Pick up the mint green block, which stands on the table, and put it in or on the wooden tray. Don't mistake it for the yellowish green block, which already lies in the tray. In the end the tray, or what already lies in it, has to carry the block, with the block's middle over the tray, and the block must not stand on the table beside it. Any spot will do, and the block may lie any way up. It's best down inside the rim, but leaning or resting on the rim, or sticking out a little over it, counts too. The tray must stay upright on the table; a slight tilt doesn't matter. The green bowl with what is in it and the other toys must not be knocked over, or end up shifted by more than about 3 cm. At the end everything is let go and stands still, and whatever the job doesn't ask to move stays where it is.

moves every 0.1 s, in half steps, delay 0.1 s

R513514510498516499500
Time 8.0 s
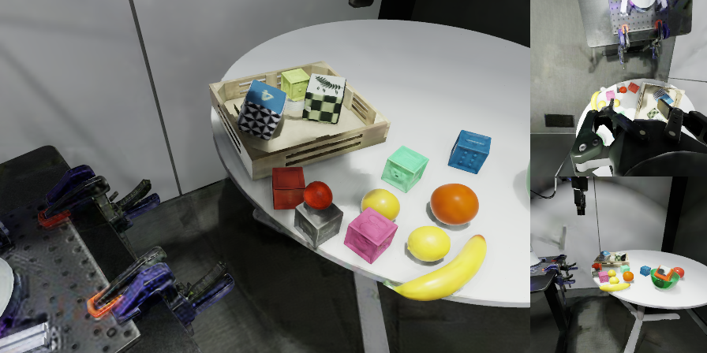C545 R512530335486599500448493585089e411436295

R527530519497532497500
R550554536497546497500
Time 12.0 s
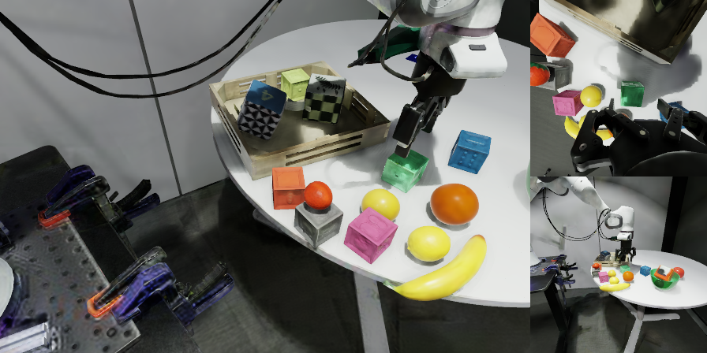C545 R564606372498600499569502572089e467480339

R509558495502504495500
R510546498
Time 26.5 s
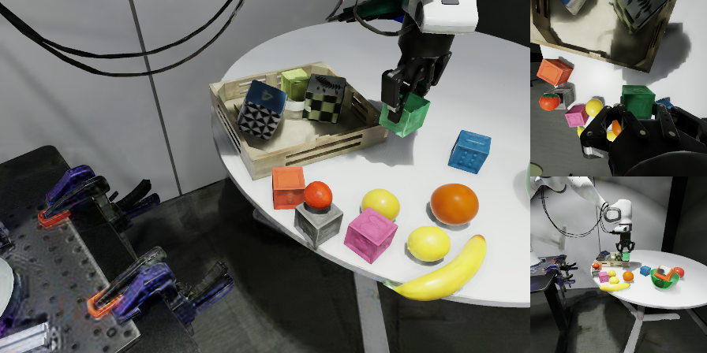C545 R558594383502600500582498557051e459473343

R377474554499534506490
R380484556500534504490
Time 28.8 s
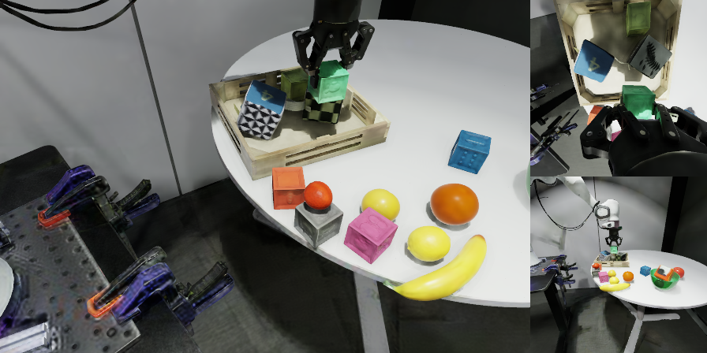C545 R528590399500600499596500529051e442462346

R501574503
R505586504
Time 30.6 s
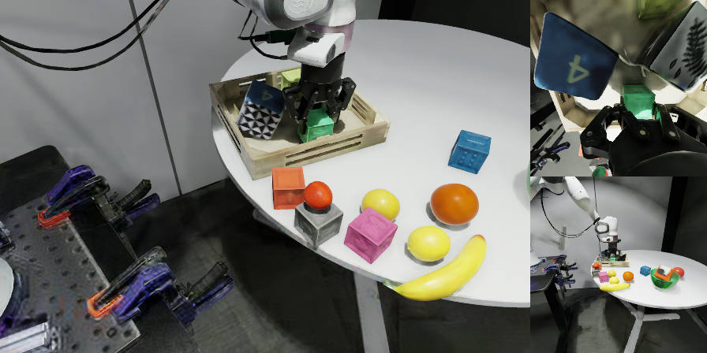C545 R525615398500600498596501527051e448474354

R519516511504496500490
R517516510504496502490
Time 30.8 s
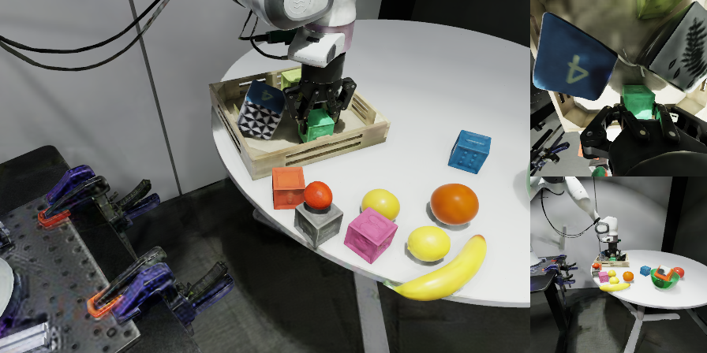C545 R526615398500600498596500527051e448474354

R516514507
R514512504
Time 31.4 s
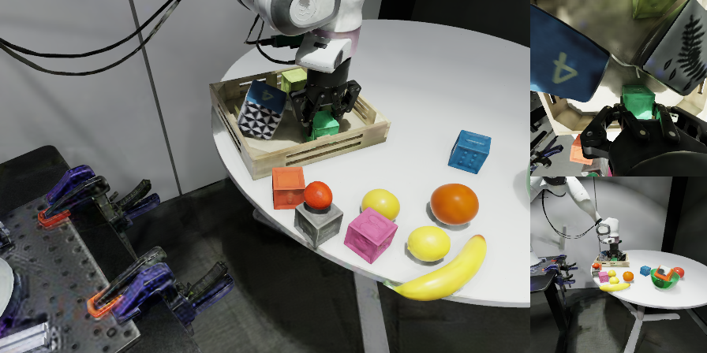C545 R528617399500600500596500529051e450477354

R496498498
R495498498
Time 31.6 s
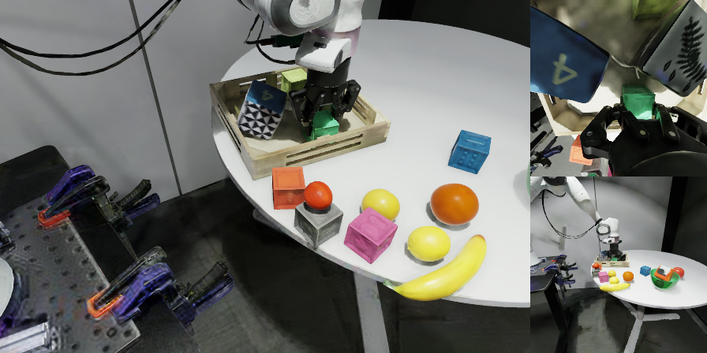C545 R528617400500600500596500529051e450477354

R495498498
R495498498
R495498498
R495498498
R496498498
R496498498
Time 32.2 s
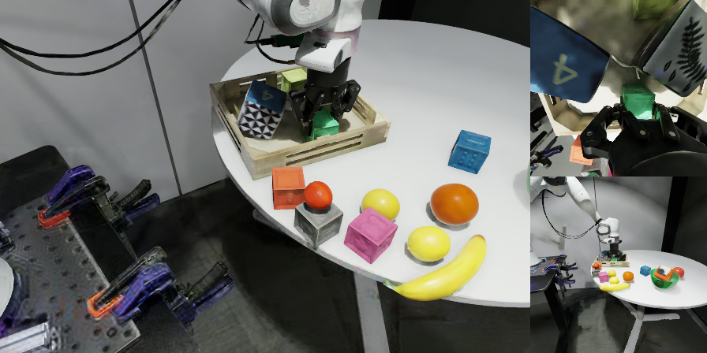C545 R528617400500600500596500529051e450477354

R497498497
hold
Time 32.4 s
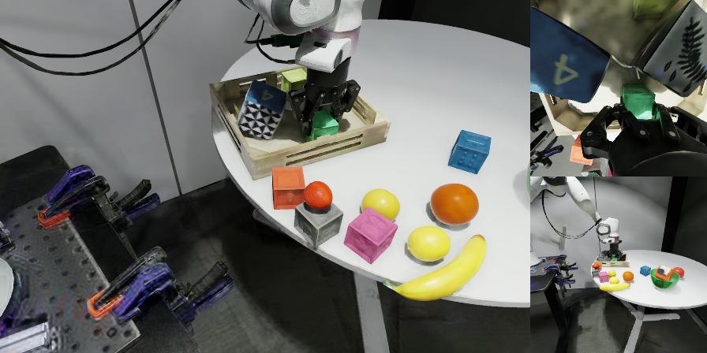C545 R528617400500600500596500529051e450477354

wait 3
R499498497500500500514
R499498497500500500513
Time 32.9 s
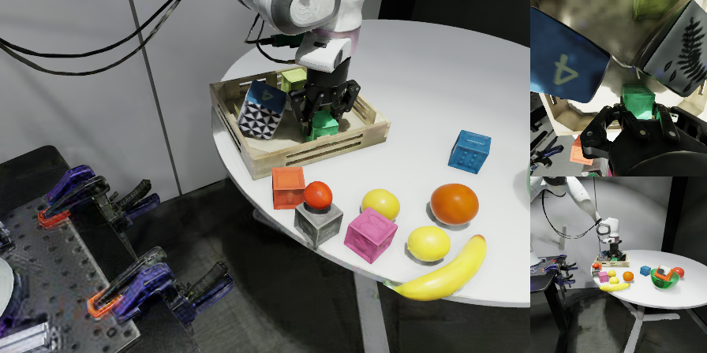C545 R528617400500600500596500529051e450477354

R499498497500500500513
R501498498501500498507
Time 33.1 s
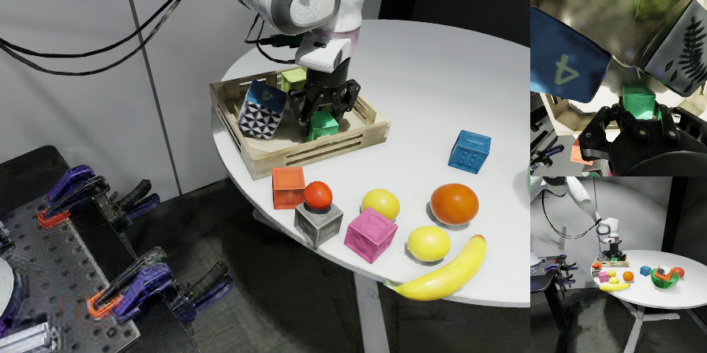C545 R528618400499600500596501529061e450477354

hold
hold
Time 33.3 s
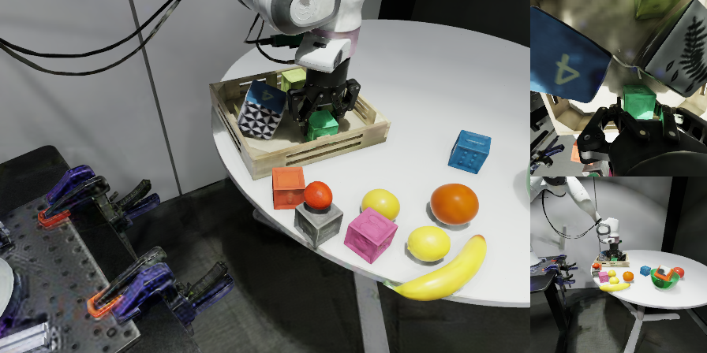C545 R527618399499600500596501529064e450477354

hold
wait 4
R500490500
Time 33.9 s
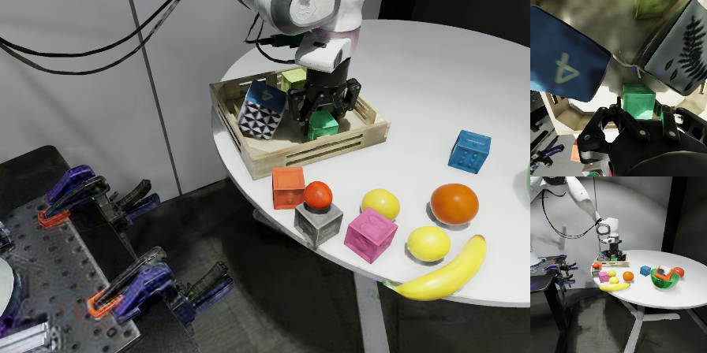C545 R528617399500600500596500529064e450476354

R499480502
R499456502
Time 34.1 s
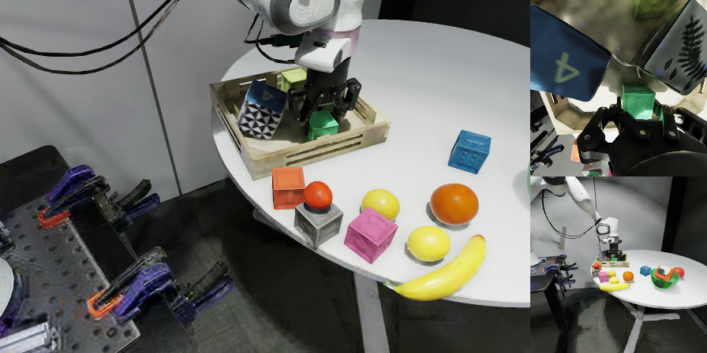C545 R528617399500600500596500529064e450476354

R497434501
R496410498
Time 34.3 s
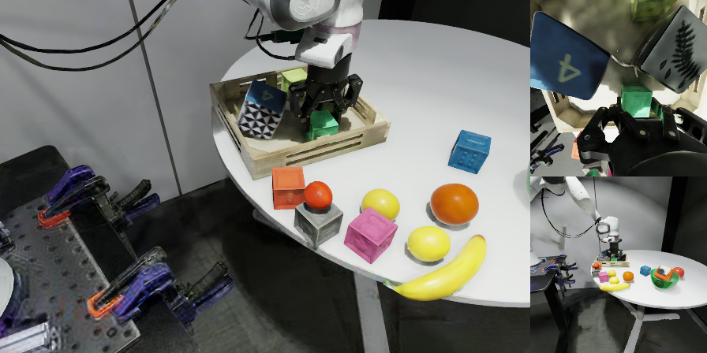C545 R529614400501600501596499529064e449474353

R491394496
R488384492
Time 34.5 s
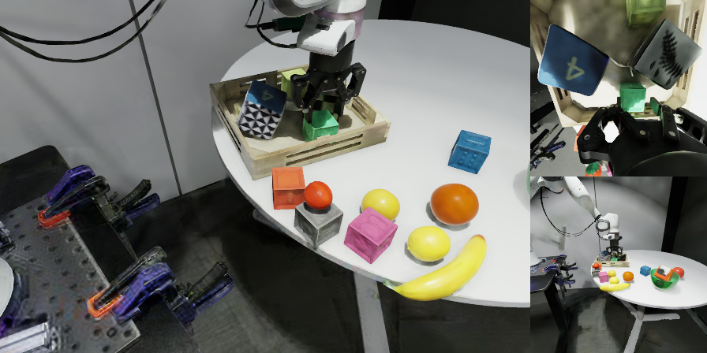C545 R529606401502600502596498529064e447470351

R487380490494500504500
R485396489494500504500
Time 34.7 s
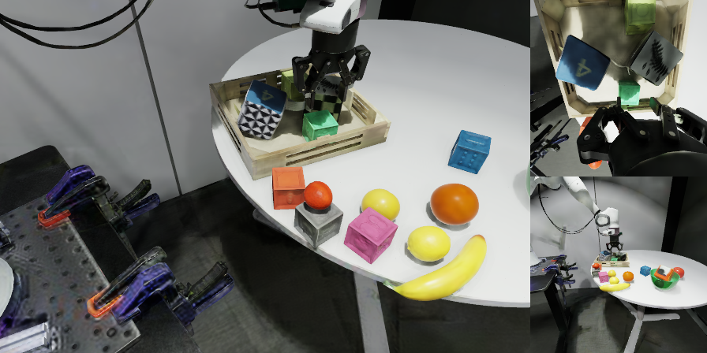C545 R529599401501600503595498530064e445467349

R485412489492502503500
R488448488493502501500
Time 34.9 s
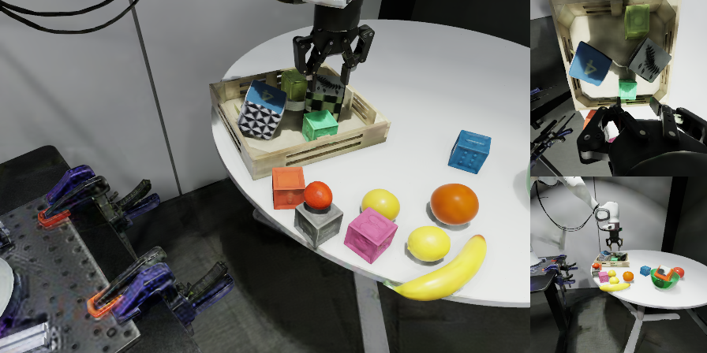C545 R529591401501600503595498530064e443462347

R490476489493504501500
R492496488493504501500
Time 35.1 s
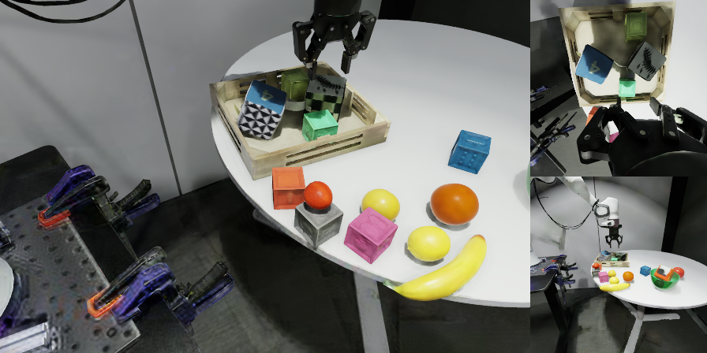C545 R529586401501600504595498531064e441460345

R494504489491504500500
R497502492491504500500
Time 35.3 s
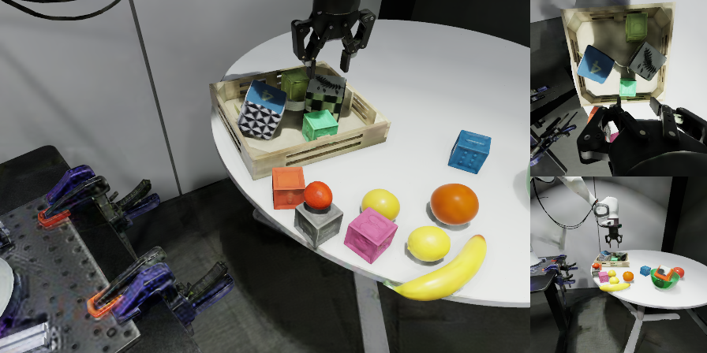C545 R528586400500600503595499530064e441459344

R499500493491504500500
R500498496493502501500
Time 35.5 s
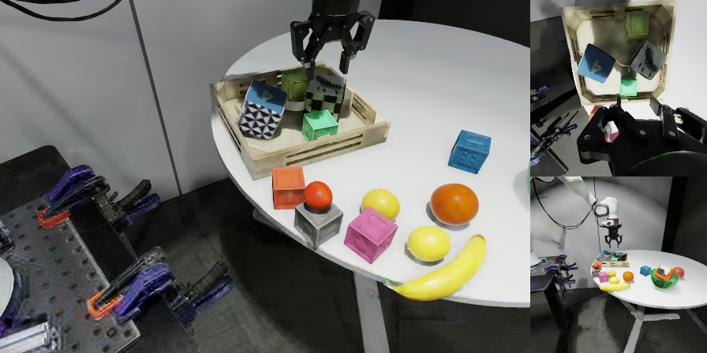C545 R527586400500600502596499530064e441459345

hold
R505498502
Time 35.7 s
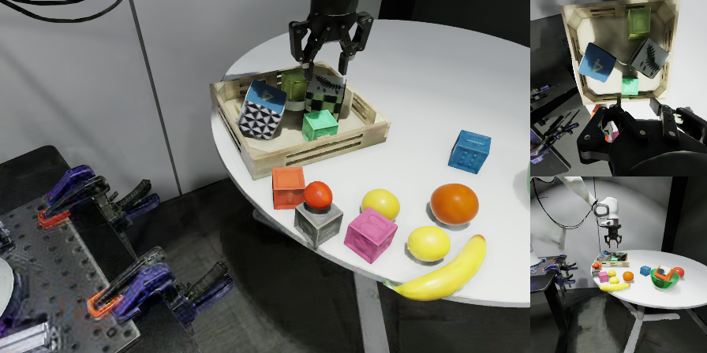C545 R527586399500600500596500529064e440459345

R507498503
R506500505
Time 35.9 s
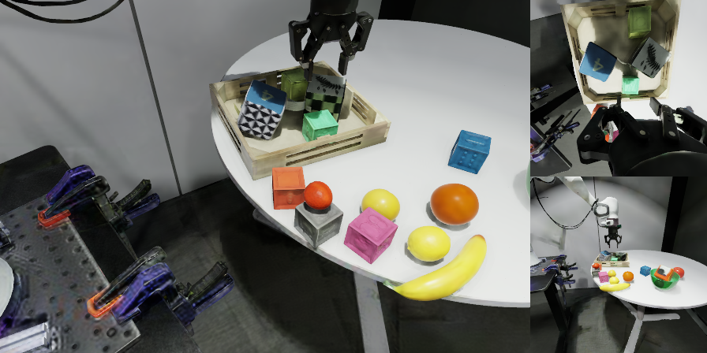C545 R527586399500600500596500529064e440459345

R505502504
R504504502
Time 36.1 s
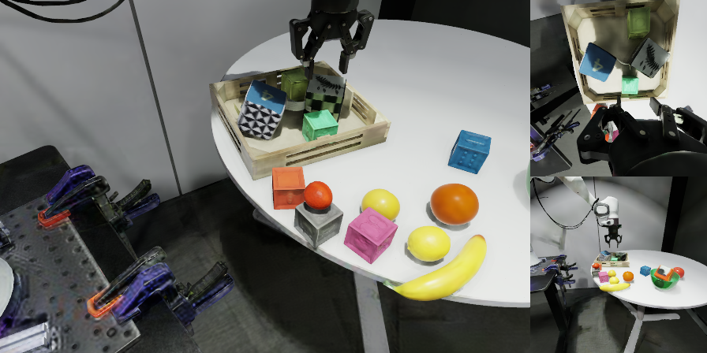C545 R527585399500600500596500529064e440459345

R504506502
R504506502
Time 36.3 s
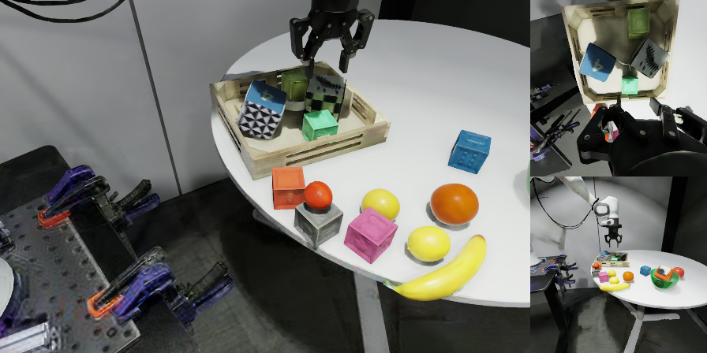C545 R527585399500600500596500529064e441459345

R504506502
R502504501
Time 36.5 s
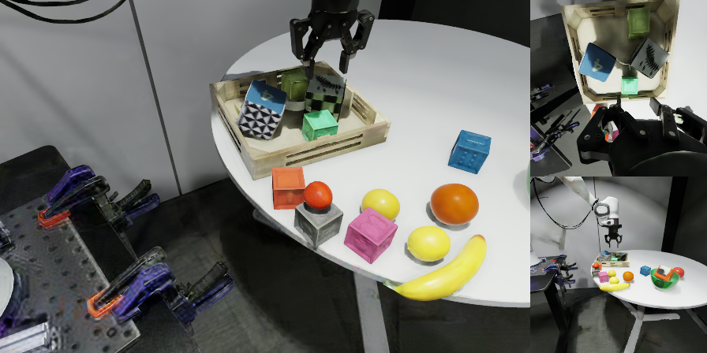C545 R527586399500600499596500529064e441460345

hold
hold
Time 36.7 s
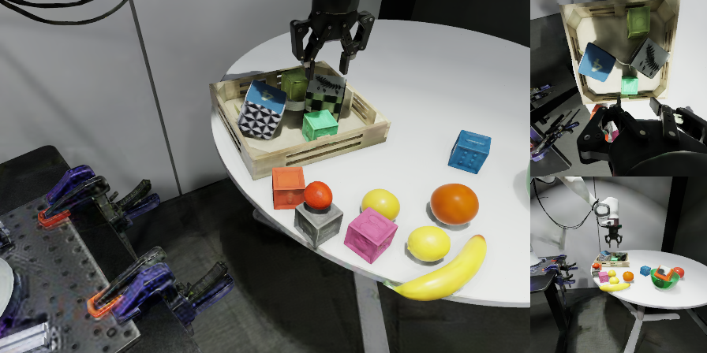C545 R528586399500600499596500529064e441460345

hold
hold
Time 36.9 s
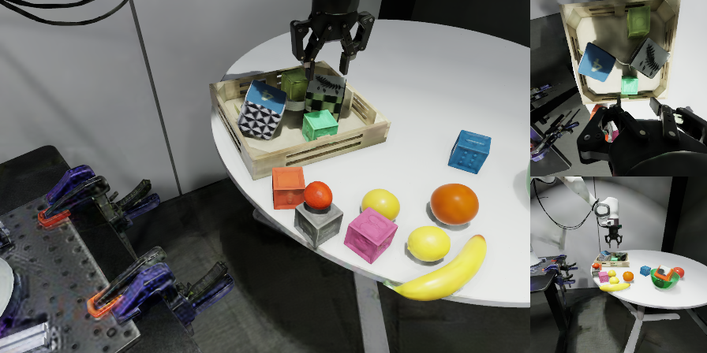C545 R528586399500600499596500529064e441460345

hold
hold
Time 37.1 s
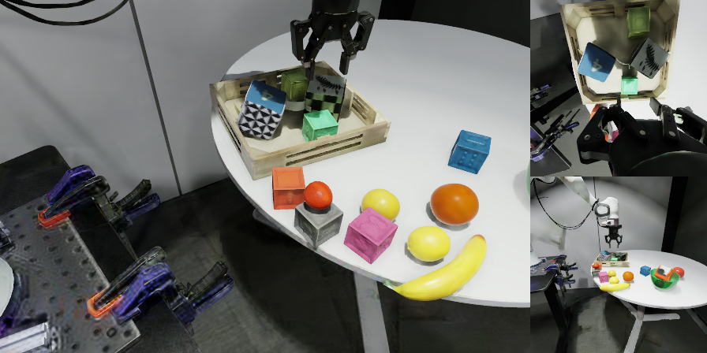C545 R528586400500600499596500529064e441460345

hold
hold
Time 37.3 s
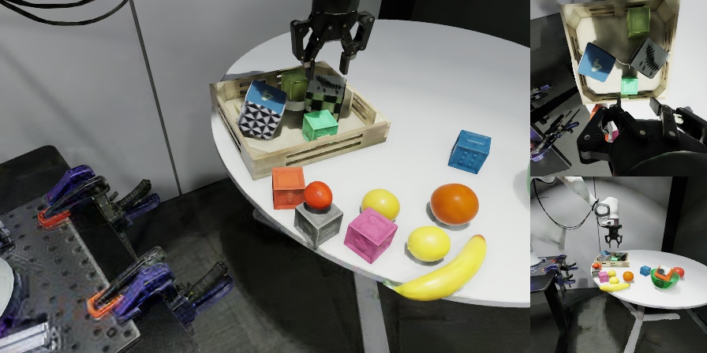C545 R528586400500600499596500529064e441460345

hold
hold
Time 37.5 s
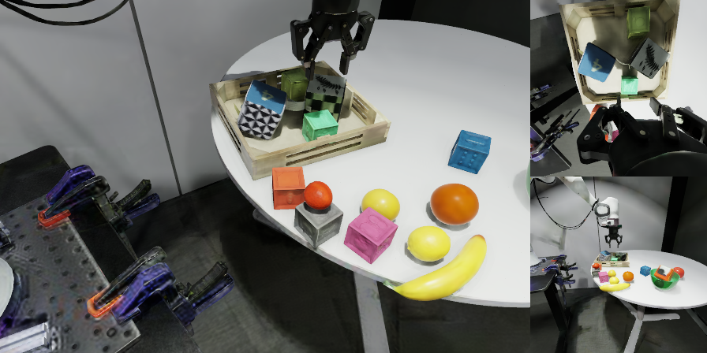C545 R528586400500600499596500529064e441460345

hold
hold
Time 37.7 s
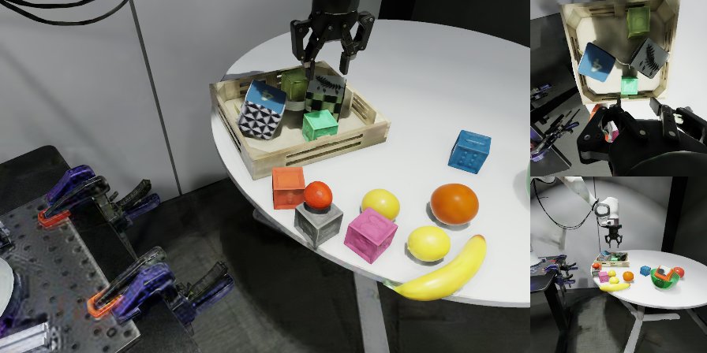C545 R528586400500600499596500529064e441460345

hold
hold
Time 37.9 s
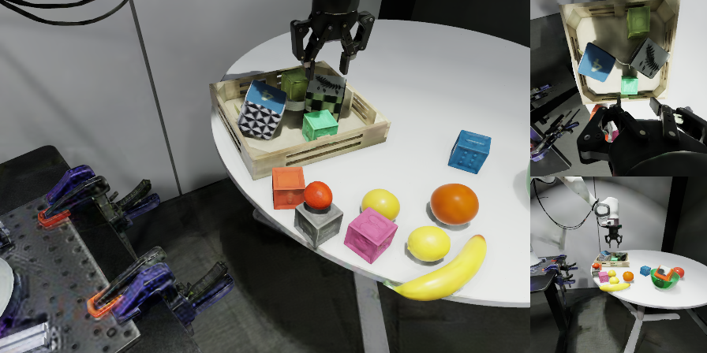C545 R528586400500600499596500529064e441460345

done
